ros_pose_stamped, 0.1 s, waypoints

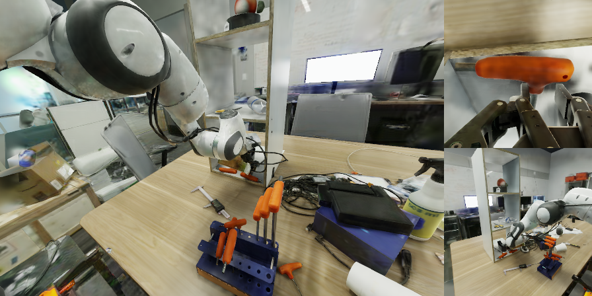R 803 10 36, 38 -3 -92, 9 100 1, 31. Camera 203 -278 479, 73 53 -42, 55 -83 -8
pose: {position: {x: 0.8027, y: 0.0101, z: 0.0365}, orientation: {x: 0.047, y: 0.979, z: -0.005, w: 0.197}}
gripper: {position: 0.0309}

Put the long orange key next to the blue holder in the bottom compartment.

pose: {position: {x: 0.7944, y: 0.0045, z: 0.0665}, orientation: {x: 0.048, y: 0.980, z: -0.006, w: 0.192}}
gripper: {position: 0.0315}
